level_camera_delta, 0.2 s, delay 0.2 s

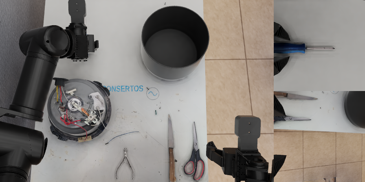R 248 878 65, 0 92 39, 100 0 1, 75. L -178 1000 407, -7 95 31, 100 6 5, 33. Camera 1018, 0 97 24, 100 0 0

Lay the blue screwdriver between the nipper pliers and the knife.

R500500500500500500501 L498492499500500501467
